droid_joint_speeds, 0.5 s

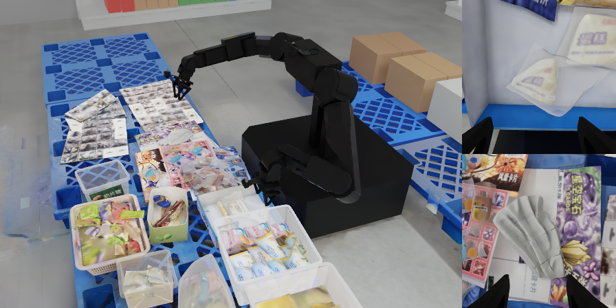R joints -19 71 25 -80 -84 13 56, 425 -495 232, 44 26 -86, 17 -96 -20, 47. L joints 26 -50 -64 125 58 70 -69, 285 233 128, 13 -5 -99, 8 -99 7, 71. Camera 867 1484 1270, -28 -78 -56, -94 34 0

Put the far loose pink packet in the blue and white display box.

[0.00, 0.00, 0.00, 0.00, 0.00, 0.00, 0.00, 0.52, 0.09, -0.38, 0.59, -0.42, 0.65, -1.01, 0.05, 0.06]
